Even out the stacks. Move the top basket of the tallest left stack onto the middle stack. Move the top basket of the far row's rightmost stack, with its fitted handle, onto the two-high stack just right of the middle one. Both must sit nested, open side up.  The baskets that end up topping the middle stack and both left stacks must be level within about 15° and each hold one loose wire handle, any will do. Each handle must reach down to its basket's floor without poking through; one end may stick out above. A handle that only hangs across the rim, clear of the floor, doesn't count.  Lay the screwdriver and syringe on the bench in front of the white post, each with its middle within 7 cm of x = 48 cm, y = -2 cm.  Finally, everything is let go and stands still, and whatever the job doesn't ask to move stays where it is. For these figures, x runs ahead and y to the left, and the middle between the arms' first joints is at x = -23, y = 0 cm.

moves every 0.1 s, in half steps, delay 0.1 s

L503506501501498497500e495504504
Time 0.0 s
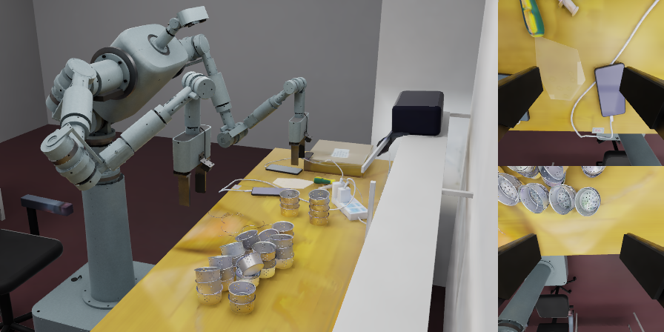C520 R461651595496600501464499407087e403615550 L550691782500600501466501406088e489668810

R497504503 L511528507501494491500e479512512
R497504503 L523550515505490483500e460522523
L528566524506486476500e442530532
L533570531506486470500e428534542
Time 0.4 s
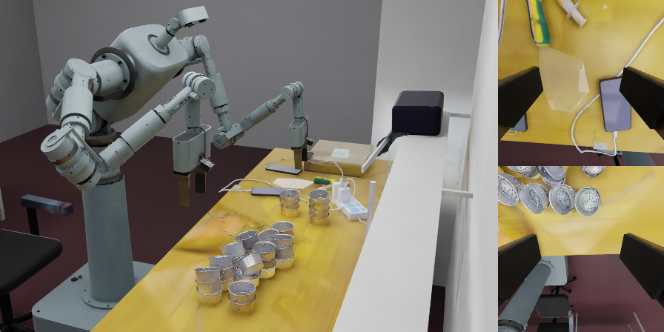C520 R461651595496600501464499407087e403615550 L555697783511599502471505405088e484671813

L532568535508490465500e417532548
L528560536510494462500e412528550
L521550533508498465500e412522550
L514538527507502467500e419516547
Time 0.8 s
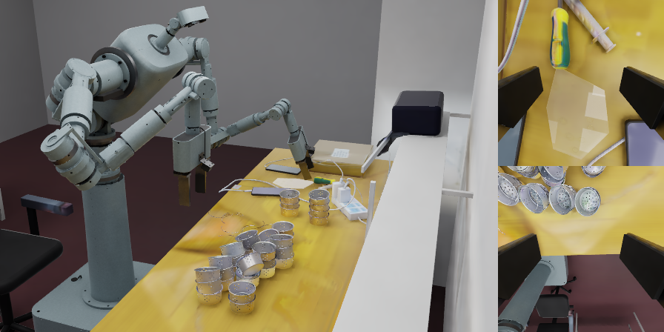C520 R461651595496600501464499407087e403615550 L565709790542591508481518403088e466677824

L506528517505504473500e428510542
L497520510504506482500e445506531
L496514506503504490500e466502517
L495510504e486502507
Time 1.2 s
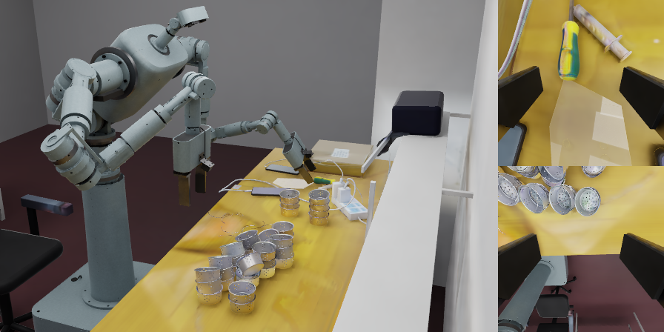C520 R461651595496600501464499407087e403615550 L567712793555583509481523405088e456679830

L494506502
L496506501
L496506501
L496506501
L498504501
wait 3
L507504508500500500492
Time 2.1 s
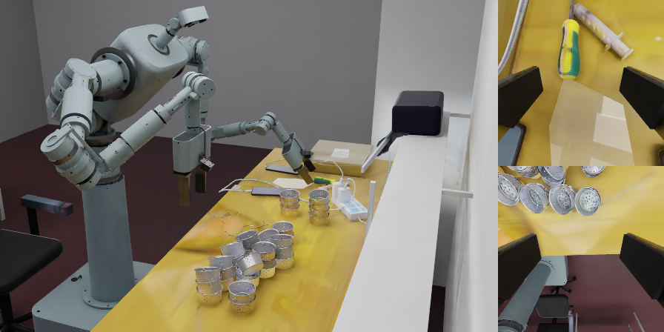C520 R461651595496600501464499407087e403615550 L567713793556582509481523405088e455679831

L516508515500500500492
L520508520502500499484
L521508518500500500484
L515506512500500500484
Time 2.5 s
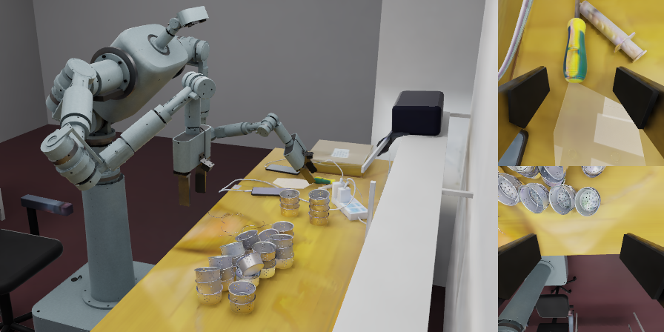C520 R461651595496600501464499407087e403615550 L570715796556582509481523405068e456679833

L515510505500500500484
L520516501500500500485
L516514503500500500491
L511510500
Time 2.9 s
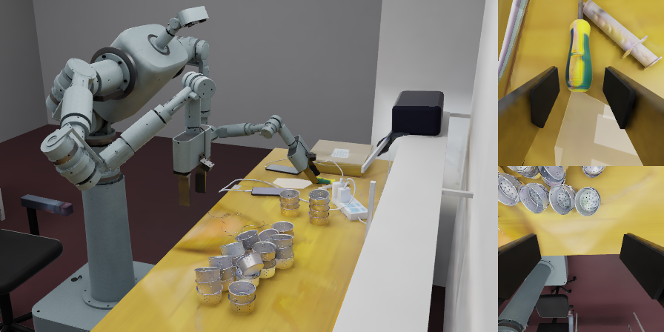C520 R461651595496600501464499407087e403615550 L573717797556582509481523405047e458678833

L511508500
L509506501
L507504502
L503504501500500500492
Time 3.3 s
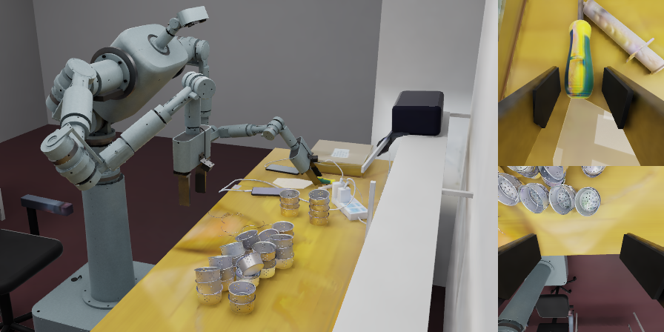C520 R461651595496600501464499407087e403615550 L575719797556582509481524405047e458678833

L502500499500500500492
L500500500500500500484
L500500500500500500484
L500500500500500500484
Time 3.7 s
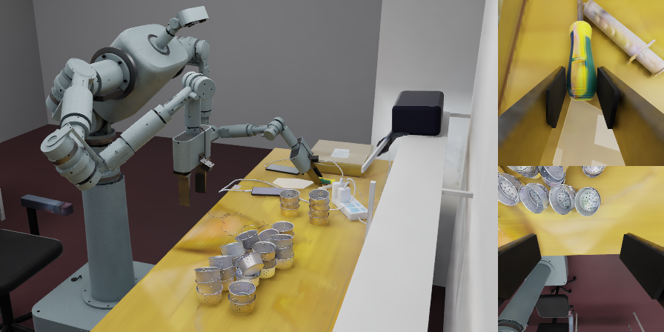C520 R461651595496600501464499407087e403615550 L575719797556582509481524405033e459678833

L500500500500500500492
L500500500500500500492
L499492496500500500492
L498482494
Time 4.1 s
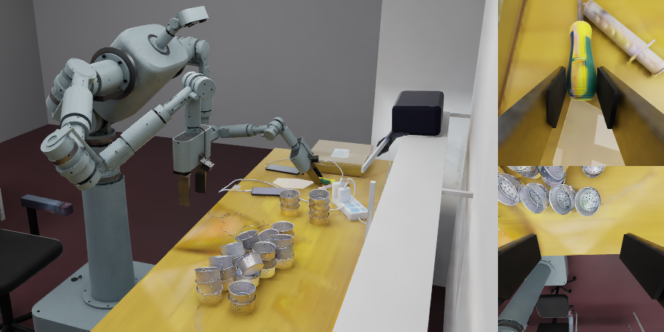C520 R461651595496600501464499407087e403615550 L575719797556582509481524405033e459678833

L497478486
L495480481e500504477
L494480479e499504475
L492480479
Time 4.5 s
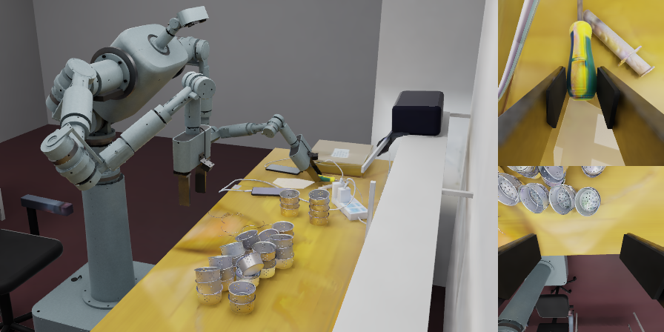C520 R461651595496600501464499407087e403615550 L574714794556582509481524405033e460678830

L494480479
L494480479
L496484482
L497492491
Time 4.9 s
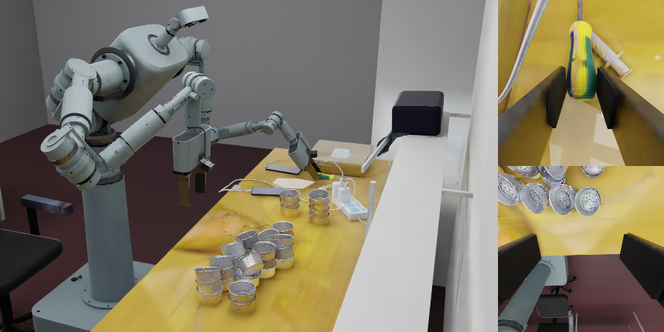C520 R461651595496600501464499407087e403615550 L573711790556582509481524405033e460679827

hold
hold
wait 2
L492490479501504502490e505500492
L472464431498516507490e519500472
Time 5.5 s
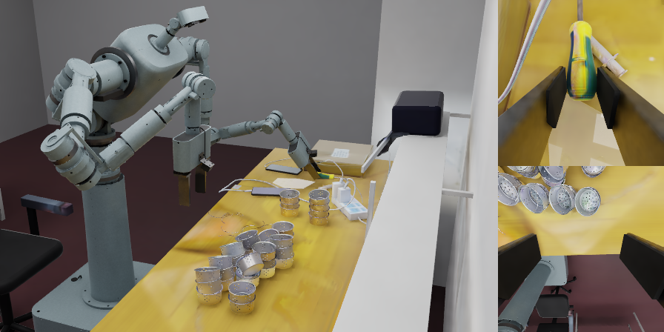C520 R461651595496600501464499407087e403615550 L572710789556583509480524405033e461679825

L447434381496532512490e533498451
L432416363494540513490e540494440
L432420380495538510490e537492444
L453444424498526505490e526494461
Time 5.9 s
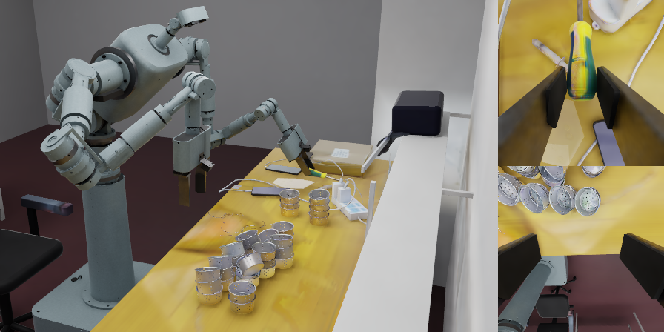C520 R461651595496600501464499407087e403615550 L560697767549587496457520412033e466678817

L482476468499510503490e513496482
L498494494
hold
hold
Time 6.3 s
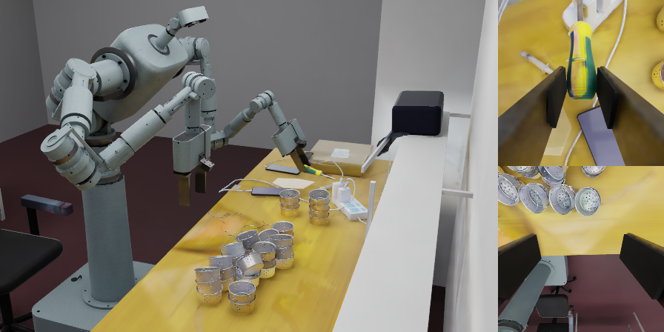C520 R461651595496600501464499407087e403615550 L556692760547588491450518415033e470677812

hold
L508498476499504498490e503498486
L529494412495512493490e515492449
L548482337490520489490e530482408
L554464288487526488490e538468379
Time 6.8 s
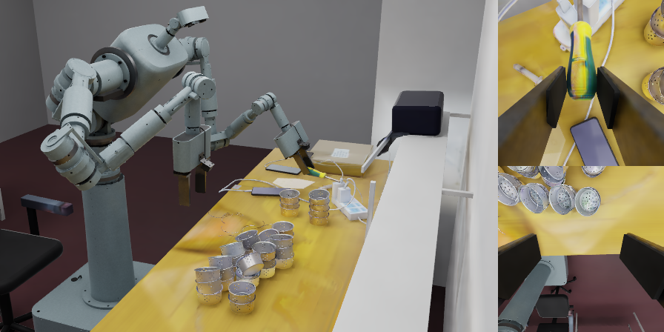C520 R461651595496600501464499407087e403615550 L562691742549586484444517419033e472675803

L546448274486530486490e539458375
L530444303488526485490e529456395
L514458371492516490490e517468432
L505482449497506497490e509486471
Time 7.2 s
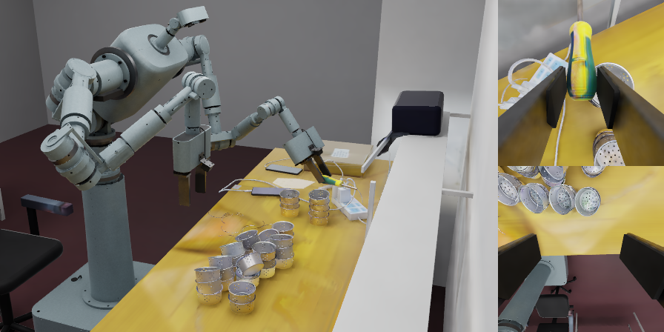C520 R461651595496600501464499407087e403615550 L568681703552579468432516429033e478669784

L501496491
hold
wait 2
L502504489501504497490e504498499
L507516461508514493490e513492495
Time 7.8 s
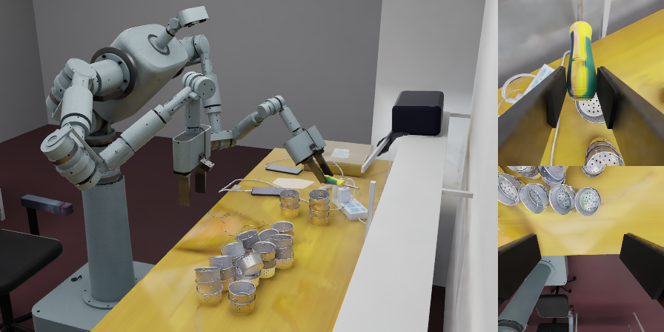C520 R461651595496600501464499407087e403615550 L569680701553578467431517429033e480667781

L510532430514524486490e522486490
L513544408517532483490e529480487
L511558404521536482490e533476486
L512562410522536479490e533476486
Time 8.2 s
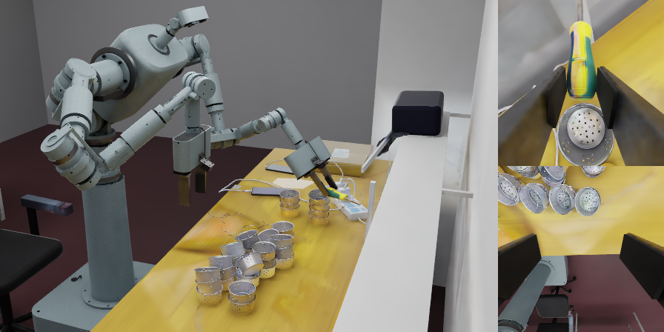C520 R461651595496600501464499407087e403615550 L571688686554576465422531446033e483664779

L509562426520532480490e529478487
L507552449518524485490e524482489
L505532473512516491490e514488493
L503510490505506496490e506496498
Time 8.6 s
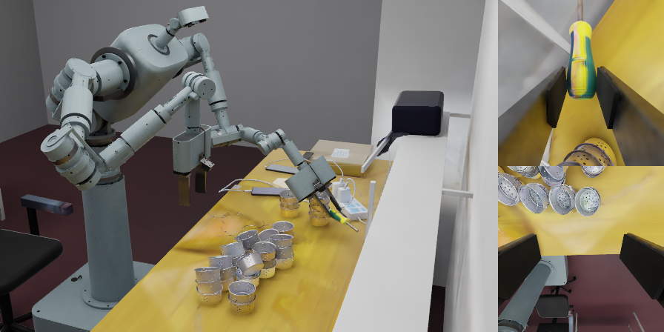C520 R461651595496600501464499407087e403615550 L572700672556574464417547468033e489661777

hold
hold
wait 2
L499506498
L500514500
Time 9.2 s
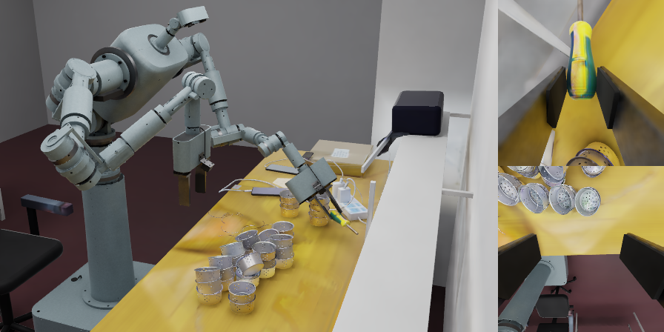C520 R461651595496600501464499407087e403615550 L573701671556574464418548470033e489660776

L500522500
L500526500
L498528501
L498528501
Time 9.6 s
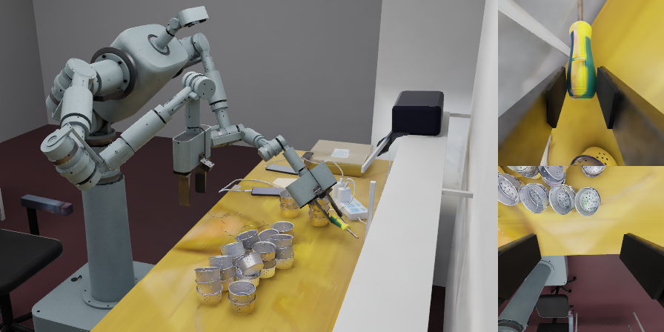C520 R461651595496600501464499407087e403615550 L573705671557574464418548470033e489660776

L500530500
L500530500
L500530500
L499530503e505500507
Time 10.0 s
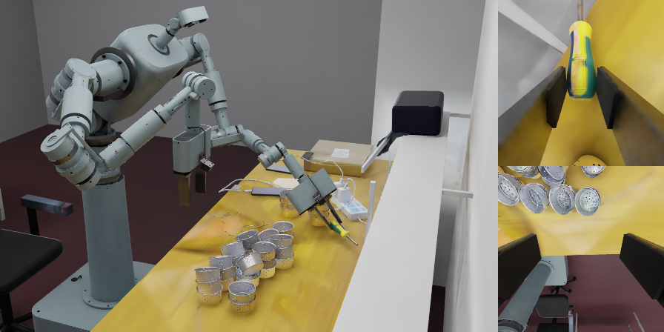C520 R461651595496600501464499407087e403615550 L573711671557574464418548470033e488661777

L499520503e507500508
L501514502
L500512500
L500512500
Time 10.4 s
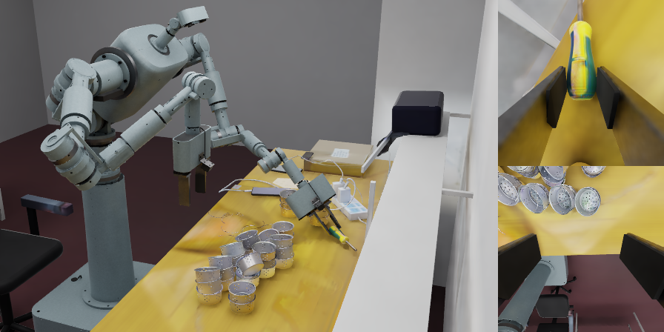C520 R461651595496600501464499407087e403615550 L572715671556574464418548470033e488661778

L500508500
L500504500500500500514
L500502500500500500511
hold
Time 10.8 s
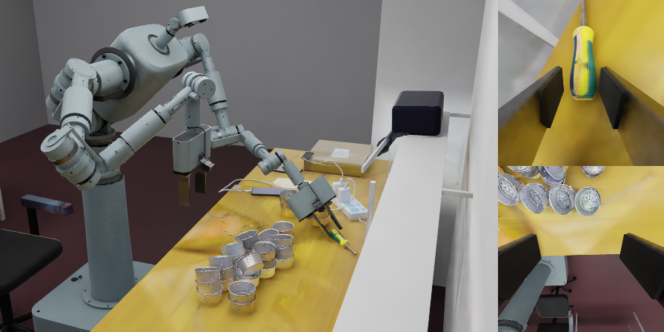C520 R461651595496600501464499407087e403615550 L573716671557574464418548470044e488661778

hold
hold
hold
L494488500
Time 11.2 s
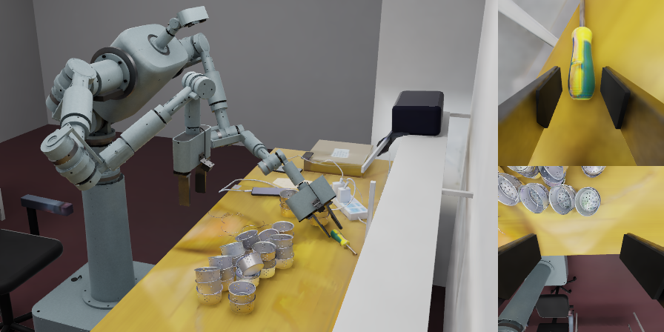C520 R461651595496600501464499407087e403615550 L573716671557574464418548470043e488661778

L489478500
L489478498
L489478500
L488476502
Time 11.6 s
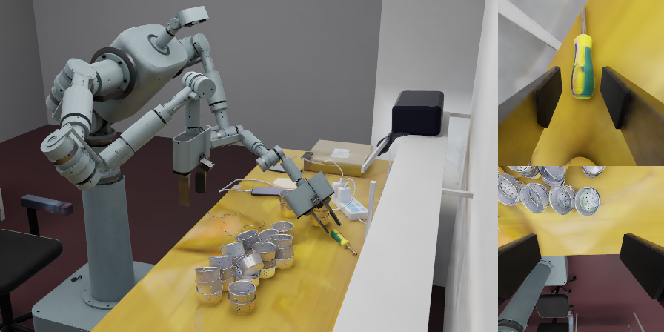C520 R461651595496600501464499407087e403615550 L571712671557574464418548470043e488662778

L486474503
L487476505
L489474504
L492482503
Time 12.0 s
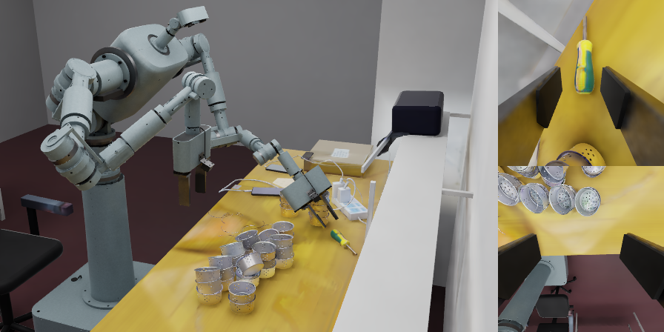C520 R461651595496600501464499407087e403615550 L568706672557574464418548470043e487662779

L496492501
hold
hold
hold
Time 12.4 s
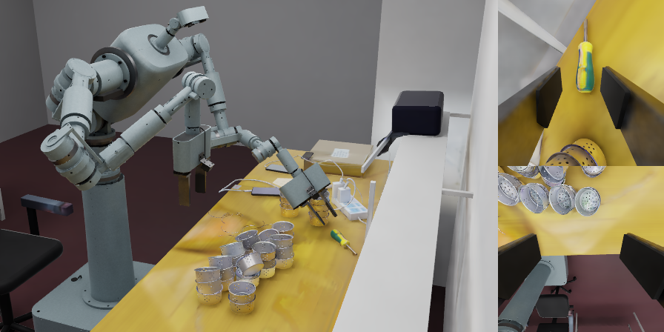C520 R461651595496600501464499407087e403615550 L568705672557574464418548470043e487663779

L501496504498496501500e498502501
L506480515492486503500e494504500
L513458534485472506500e485508501
L519440553479458506500e479512501
L522432571473446508500e475514501
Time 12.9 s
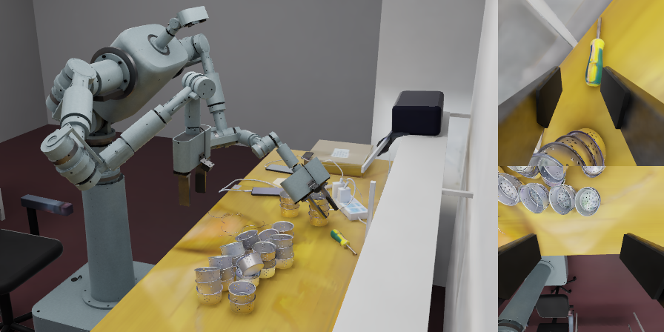C520 R461651595496600501464499407087e403615550 L570698680561573469424542450043e484664780

L521426590469438509500e470514500
L519426608465434509500e468516501
L515432620465432509500e467516504
L507444628465432509500e468514501
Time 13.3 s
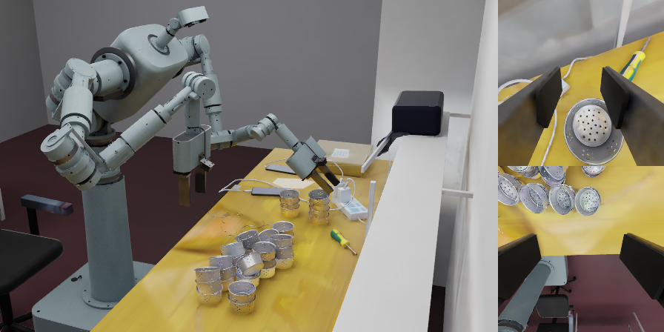C520 R461651595496600501464499407087e403615550 L574684699568571481452523415043e479667780

L500452621468436505500e471512502
L493466607472444506500e475510501
L492476582478458504500e481506501
L495486549488476502500e487504500
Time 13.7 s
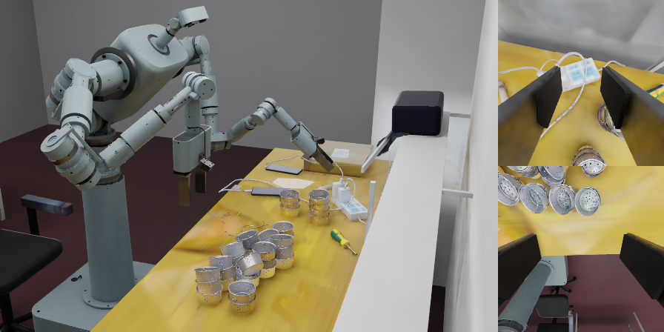C520 R461651595496600501464499407087e403615550 L574674725570572497497499400043e473669780

L496496518496492501500e496502500
hold
hold
hold
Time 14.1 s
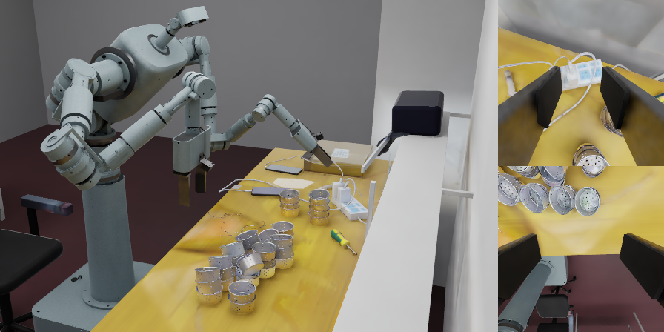C520 R461651595496600501464499407087e403615550 L574674728570572499501497400043e472670782

hold
L505514513500496500500e499504509
L512548549502484499500e495514534
L516588594503472501500e489526564
L517616632504464500500e486532588
L516626658505460496500e481530603
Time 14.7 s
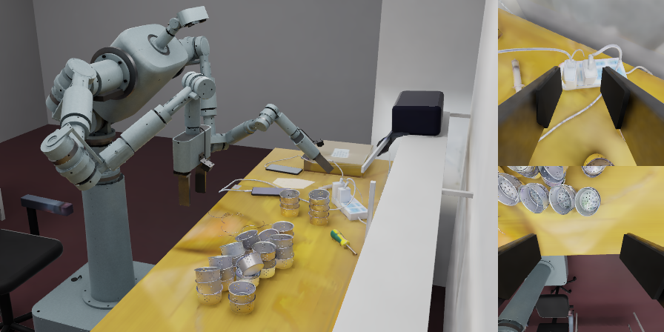C520 R461651595496600501464499407087e403615550 L576689744568572511520497402043e470674792

L511622669507462495500e478526608
L503604659508466493500e481518599
L501576630508474493500e484510578
L498546582505486496500e488504549
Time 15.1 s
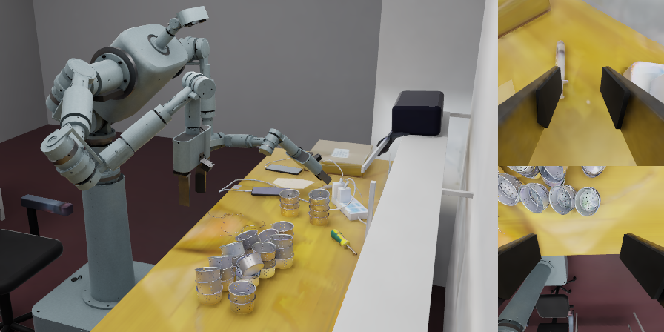C520 R461651595496600501464499407087e403615550 L578711776566568531543499410043e467678810

L499518532e495502521
L500504506
hold
hold
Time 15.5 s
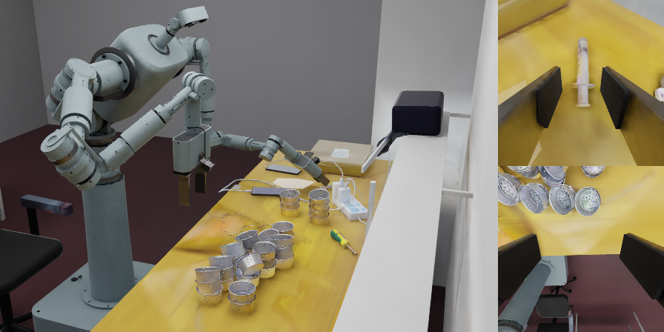C520 R461651595496600501464499407087e403615550 L578713780566567534545500411043e466678814

hold
L508506504
L517512505
L517516506
L518518508
L519520510
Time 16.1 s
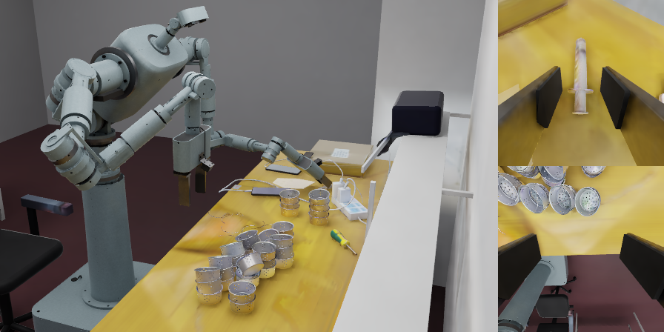C520 R461651595496600501464499407087e403615550 L581716781566567533545499411043e467678815

L516516509
L512512508
L509510507
L506508504
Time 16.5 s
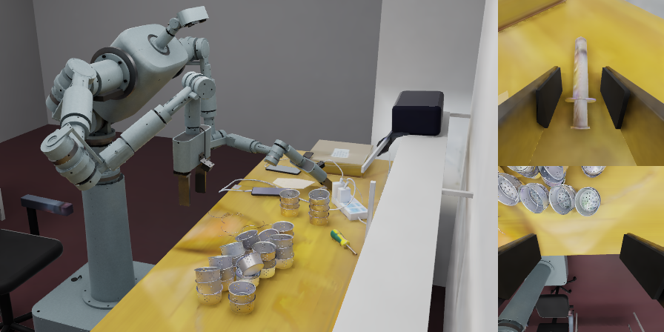C520 R461651595496600501464499407087e403615550 L584719783566567533545499411043e469678816

L505506502
L503504501500500500492
L501500502500500500492
L501500502500500500484
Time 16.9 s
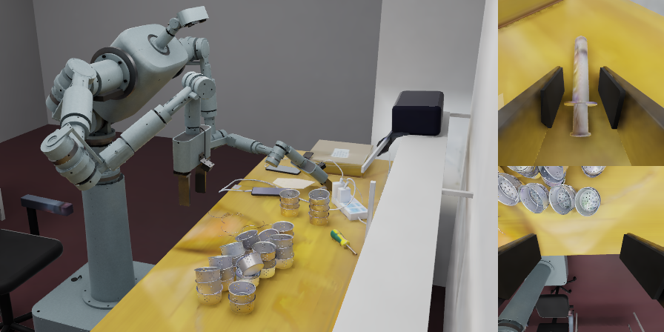C520 R461651595496600501464499407087e403615550 L585720783566567533545499411036e469677816

L500500500500500500484
L500500500500500500484
L500500500500500500485
L500500500500500500488
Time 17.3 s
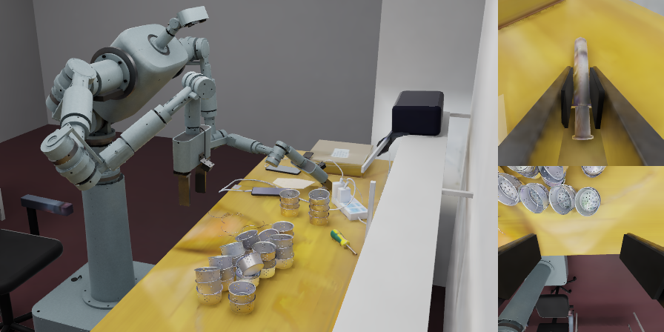C520 R461651595496600501464499407087e403615550 L585720783567567534545499411016e469677816

L500500500500500500489
L500500500500500500493
L500500500500500500493
L497492499500500500493
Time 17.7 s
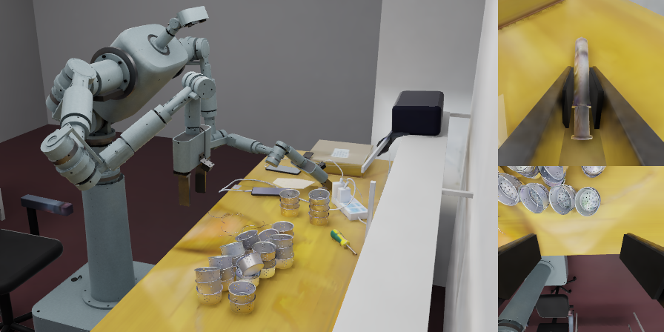C520 R461651595496600501464499407087e403615550 L585720783567567534545499411016e469677816

L495484498
L492482495
L489486493
L486484492
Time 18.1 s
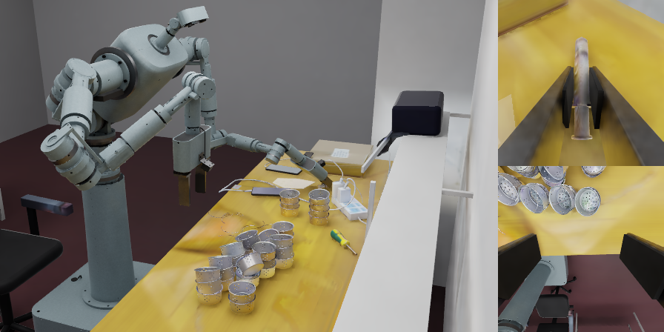C520 R461651595496600501464499407087e403615550 L584717783566567534546499411016e469678816

L483482489
L481482490
L481482490
L481482490
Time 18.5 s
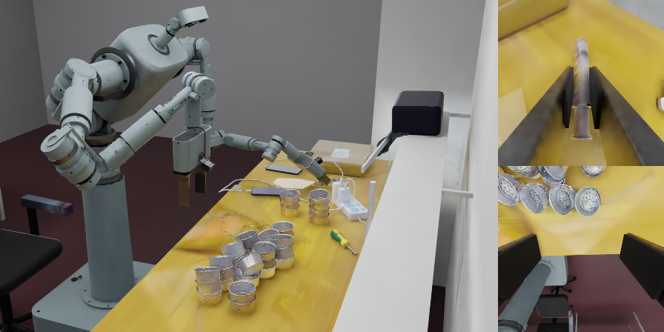C520 R461651595496600501464499407087e403615550 L580713781566567534546499411016e467678815

L481480490
L481482488
L481482490
L486486492
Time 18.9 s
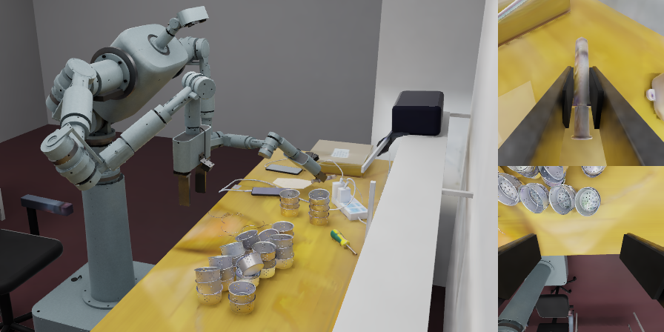C520 R461651595496600501464499407087e403615550 L576709779566567534546499411016e466678814

L494494496
hold
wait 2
L483472419491510503490e506496459
L437392244468534512490e520480369
